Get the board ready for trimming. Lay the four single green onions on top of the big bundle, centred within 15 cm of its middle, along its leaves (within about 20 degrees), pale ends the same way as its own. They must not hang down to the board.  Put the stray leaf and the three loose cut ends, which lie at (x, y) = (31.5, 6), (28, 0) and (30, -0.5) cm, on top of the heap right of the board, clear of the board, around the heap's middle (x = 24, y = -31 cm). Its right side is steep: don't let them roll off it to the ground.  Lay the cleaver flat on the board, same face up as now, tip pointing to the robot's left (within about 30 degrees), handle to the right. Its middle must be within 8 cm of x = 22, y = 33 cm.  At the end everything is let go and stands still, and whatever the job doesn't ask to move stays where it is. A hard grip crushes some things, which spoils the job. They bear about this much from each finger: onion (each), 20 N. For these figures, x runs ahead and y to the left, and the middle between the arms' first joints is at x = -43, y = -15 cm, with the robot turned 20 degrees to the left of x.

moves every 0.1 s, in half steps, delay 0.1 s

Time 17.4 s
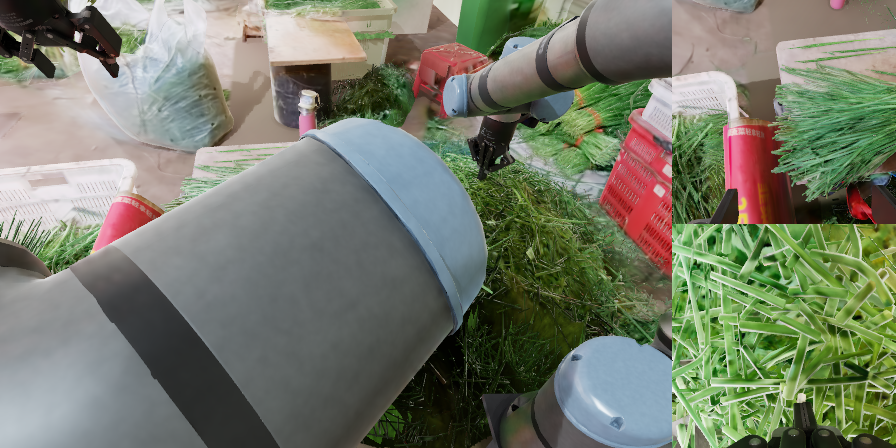C544 R595658448500600500552500415003 L411567388498588547600500503087

R546508452500514500498
R525504473500508500498
R512502487
R505502494
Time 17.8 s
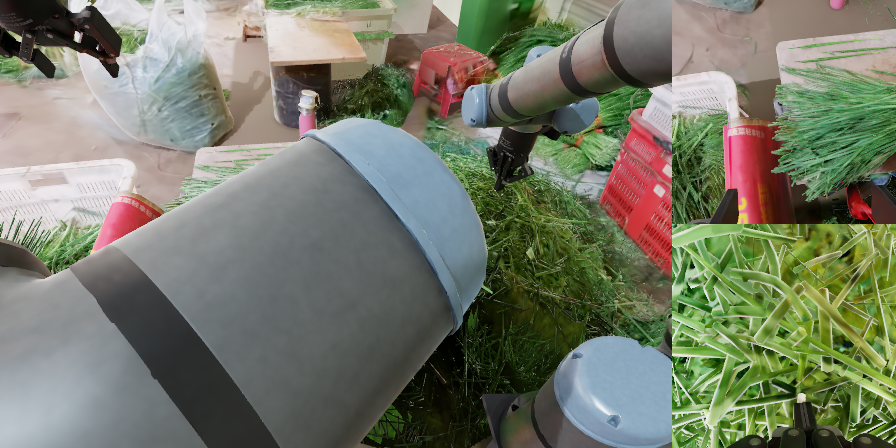C544 R602659440500600500546500411003 L411567388498588547600500503087

hold
hold
hold
hold
R499500502500500500514
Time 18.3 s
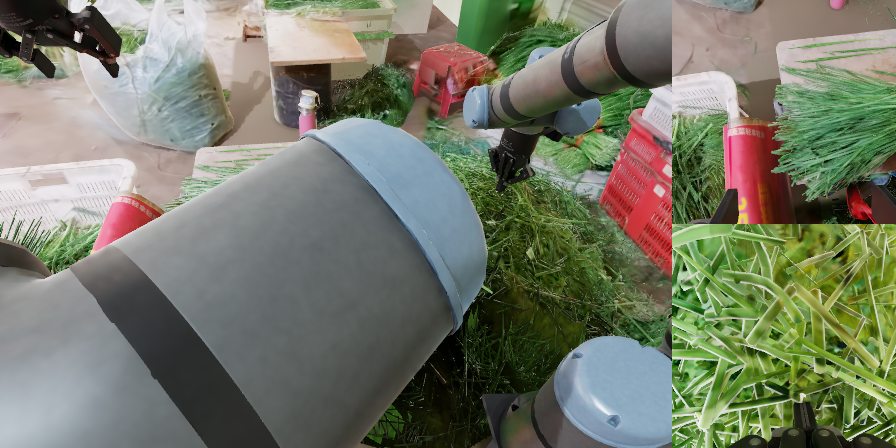C544 R603659440500600500545500411003 L411567388498588547600500503087

R499500502500500500514
R499480502500500500514
R499460502500500500514
R479434515500500500505
